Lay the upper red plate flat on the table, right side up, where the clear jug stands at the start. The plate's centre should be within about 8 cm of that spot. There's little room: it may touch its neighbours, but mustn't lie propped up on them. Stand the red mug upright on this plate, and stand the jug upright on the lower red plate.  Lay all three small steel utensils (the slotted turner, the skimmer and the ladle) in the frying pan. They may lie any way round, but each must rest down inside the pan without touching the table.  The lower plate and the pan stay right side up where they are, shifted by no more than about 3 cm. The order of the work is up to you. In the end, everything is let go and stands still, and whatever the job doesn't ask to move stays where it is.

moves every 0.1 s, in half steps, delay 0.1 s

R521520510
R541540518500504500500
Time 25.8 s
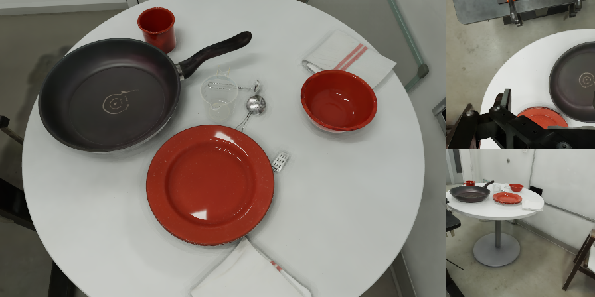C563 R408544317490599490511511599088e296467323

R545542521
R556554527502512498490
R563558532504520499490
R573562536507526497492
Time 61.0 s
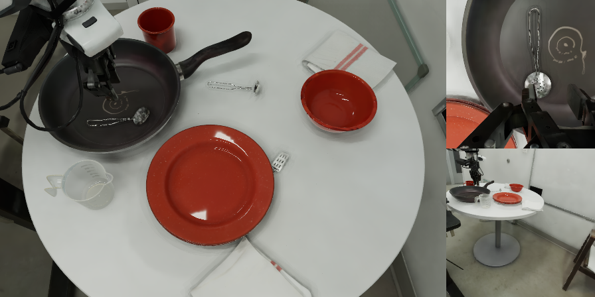C563 R449629349503600500498500600040e372478329

R600506533501516496500
R584514530500514498500
R589524533500514498509
R595532534498514498509
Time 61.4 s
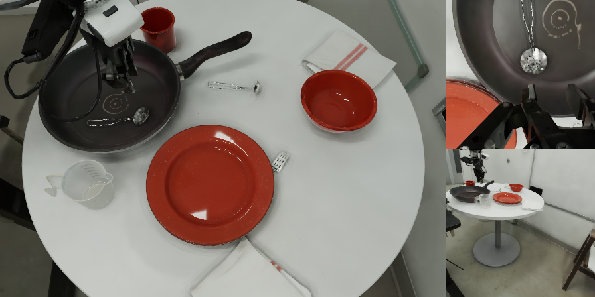C563 R459626351505600501502499600041e375481330

R607536537499516496507
R590534529498514498500
R594538528498514498500
R599540527498514498500
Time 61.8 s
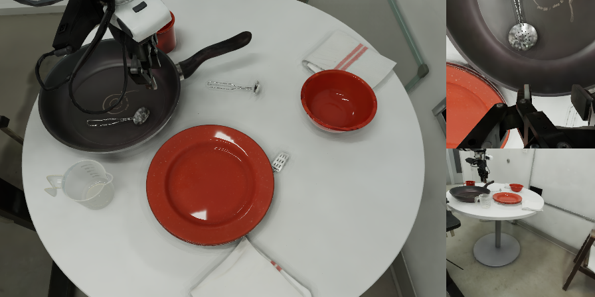C563 R470627355506600501506498600049e380486332

R611540529497516495500
R593538524497514495500
R595540526497514495505
R599542527497514495505
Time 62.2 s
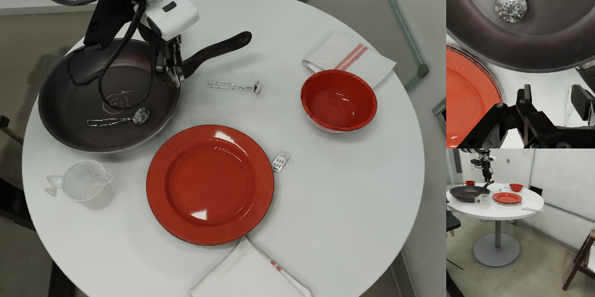C563 R481629358508600502510498599049e386492334

R611542529497516495505
R593540524496514497500
R597542526497514495500
R601544527495514495500
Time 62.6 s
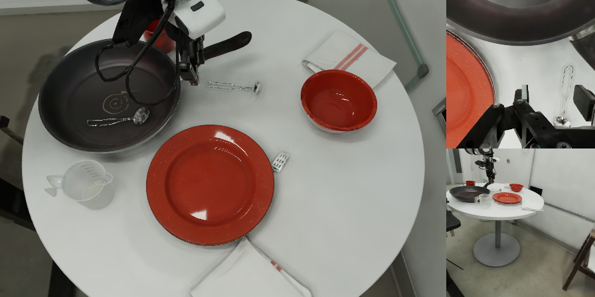C563 R492631361509600502514497599054e391500336

R611544529495516495500
R591540525495514495500
R592542528495512495500
R591544525495512495500
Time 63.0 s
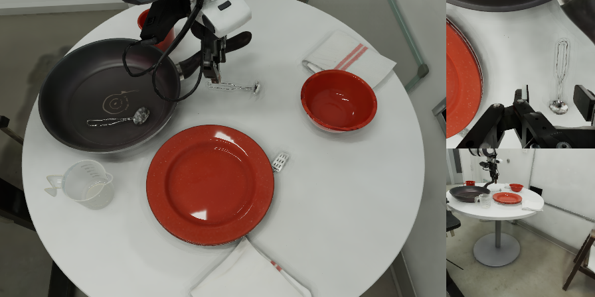C563 R503633364510599501518497598054e396509338

R591542525495512495500
R585540524495512493500
R573540522495512493500
R561538520495510495500
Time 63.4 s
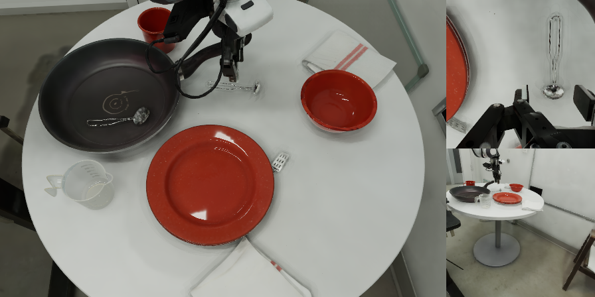C563 R512635366511599500522497598054e400519339

R554536518495510495500
R548532517495508495500
R542530516495508495500
R538530515495508495500
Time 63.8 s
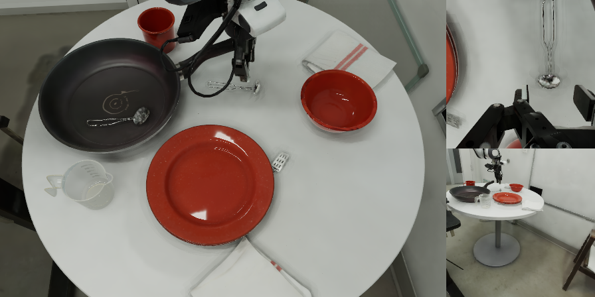C563 R518636368512599500523497597054e402528340

R536530515495508495500
R534530515495508495500
R528528513495508495500
R522528510495506495500
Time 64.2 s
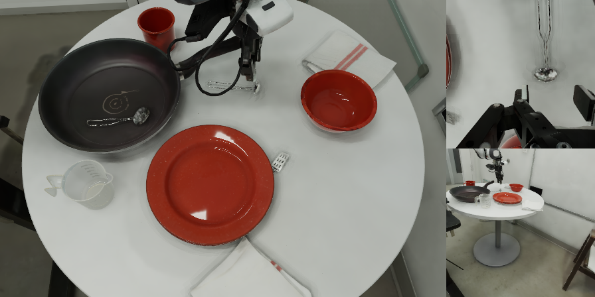C563 R521637368512599500525497597054e402533341

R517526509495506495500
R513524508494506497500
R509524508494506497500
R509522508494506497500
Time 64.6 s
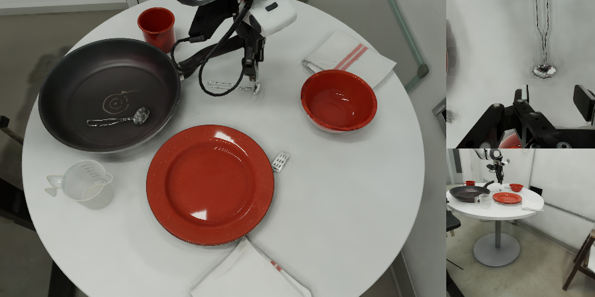C563 R522637369513599500525497597054e403537341

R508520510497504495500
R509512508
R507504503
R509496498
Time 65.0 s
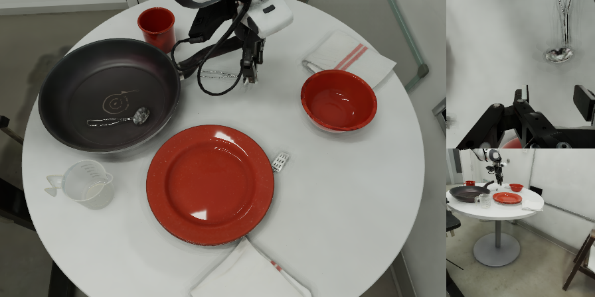C563 R522641370513599497527499596054e403540343

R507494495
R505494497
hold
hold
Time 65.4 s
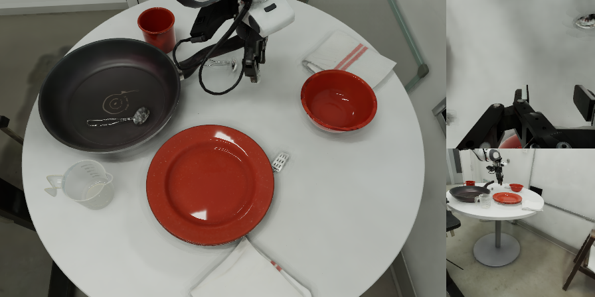C563 R524640370514599497527499596054e403541343

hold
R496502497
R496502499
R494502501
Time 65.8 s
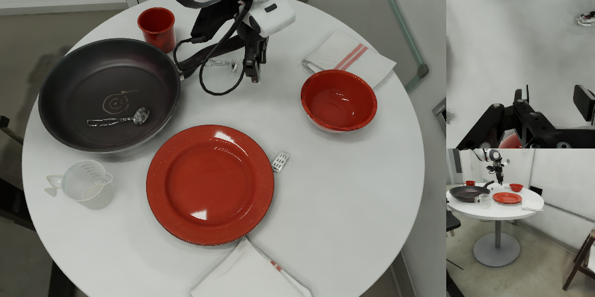C563 R524640369515599497528498596054e403541343

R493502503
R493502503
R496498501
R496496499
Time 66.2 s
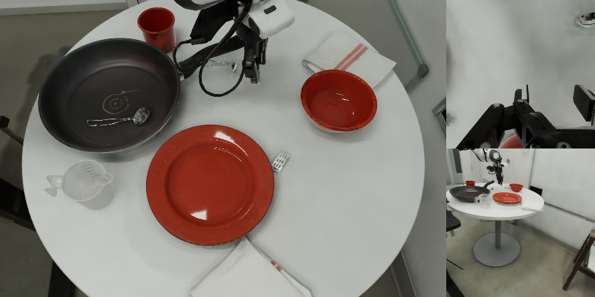C563 R524641370515599498528498596054e403541342

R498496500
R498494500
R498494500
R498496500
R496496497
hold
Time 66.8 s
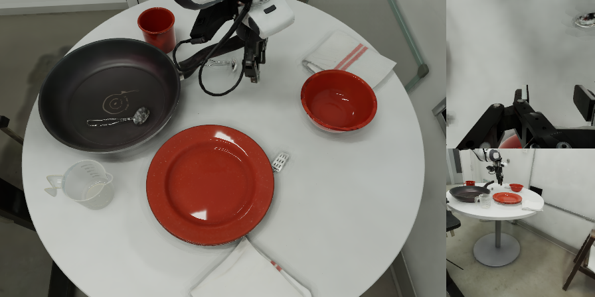C563 R524640370515599498528498596054e403540342

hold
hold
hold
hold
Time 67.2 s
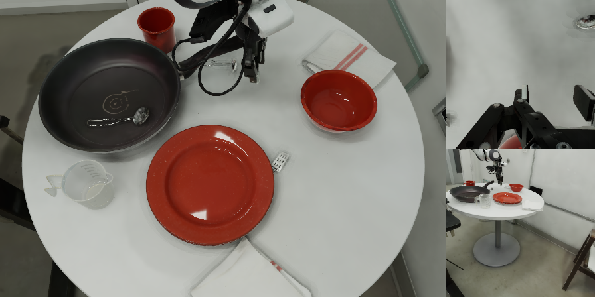C563 R523640370514599498527498596054e403539342

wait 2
R498502502510512502500
R491504504520524502500
R487506506530534504493
R481504505533542506493
R478502506535544509491
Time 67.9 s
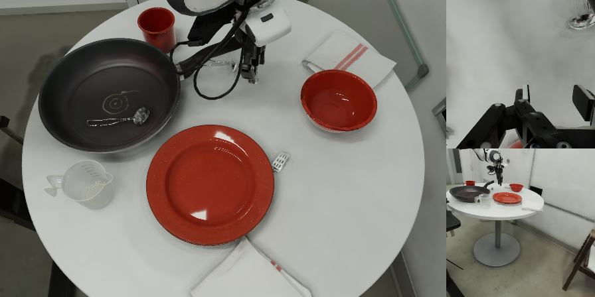C563 R523641370514599506535490593049e403538340

R476502508537546511500
R476502510536546515494
R476502510536546515500
R478502510535546517494
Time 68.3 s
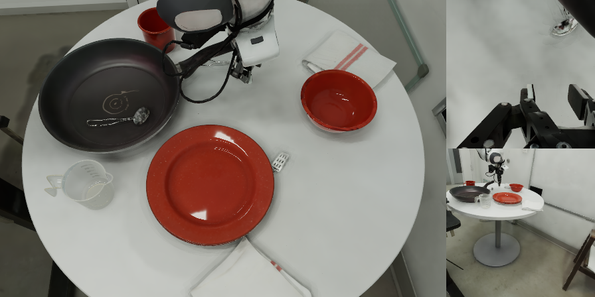C563 R519642371511597523555475579040e404534335

R480504510535546519500
R480504510535546521493
R482504509534544523500
R484504509534544525494
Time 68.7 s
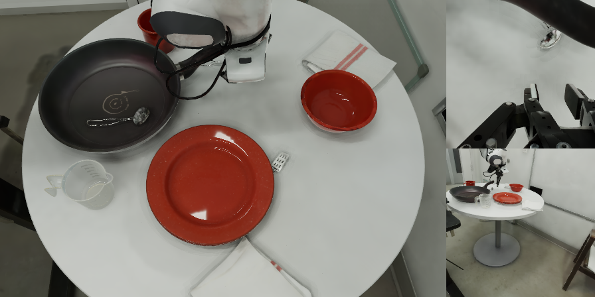C563 R517643373509593536570468564035e404532331

R486504510534544527500
R486506510533542529495
R486508512535542531500
R486512512534540533500
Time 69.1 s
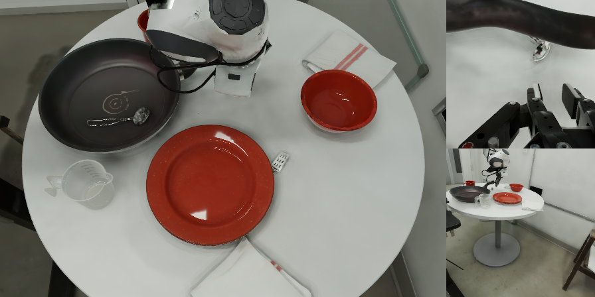C563 R515642374508587549583467544029e404532326

R488516512536538535500
R490518512536538537500
R494518511536538537500
R500516512535536539500
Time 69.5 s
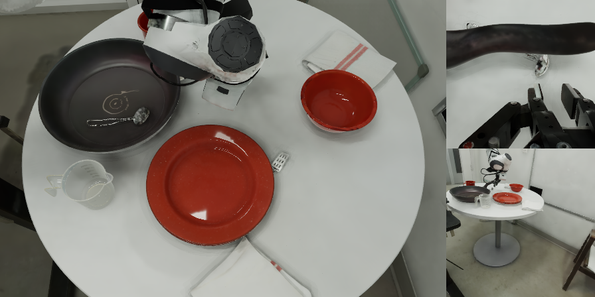C563 R511643376504579562594475525028e405534322

R504516513535534539500
R506516513535534541500
R510518514535534541500
R513516508527526531500
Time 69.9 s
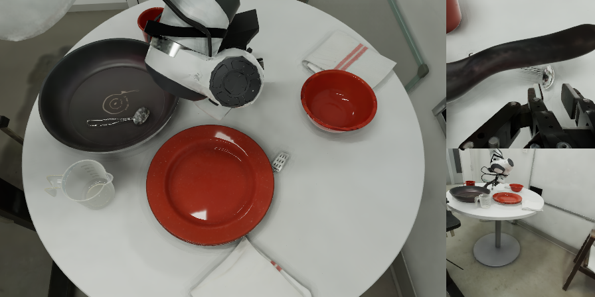C563 R508644379501567574599492507028e405539318

R516514503516518521500
R518510499510512514500
R518506499506508509500
R517506497505508507500
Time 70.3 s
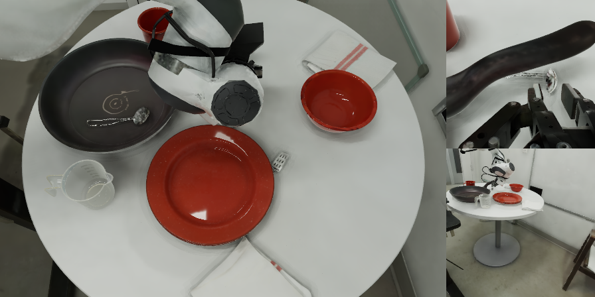C563 R508645380500563577600497502028e405543317

R515508497505506507500
R517508495503506505500
R522500492
R528490493
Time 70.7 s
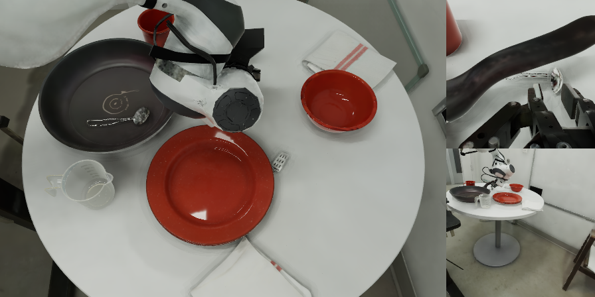C563 R507647380498561579600502500028e405545317

R525484495
R519482497
R509488498
hold
